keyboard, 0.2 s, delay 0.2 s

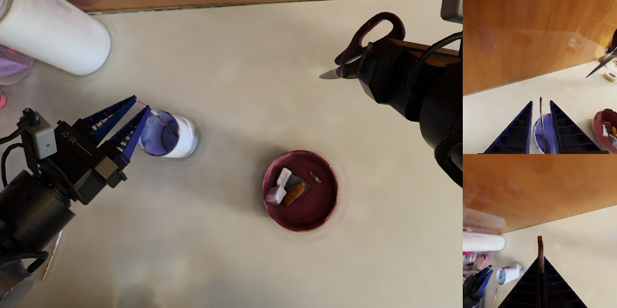R 3 625 161, -43 69 58, 83 56 -5, 6. L -309 716 125, 60 28 75, 80 -25 -55, 27. Camera 861, -24 97 8, 97 24 0

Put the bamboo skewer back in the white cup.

R> x6 L> a18 f1 s16 k3 j2
